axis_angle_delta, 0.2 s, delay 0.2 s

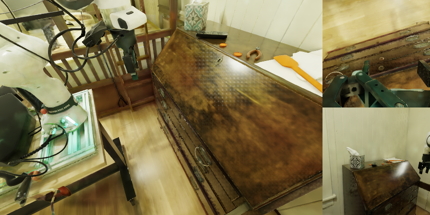R 351 -168 269, 4 2 -100, 36 93 3, 75. Camera 261 -635 536, 25 65 -72, 89 -44 -9

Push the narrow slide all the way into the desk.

position: -0.5 -6.3 -2.1; rotation: -0.22 -0.32 -0.92 7.9; gripper: 6.8
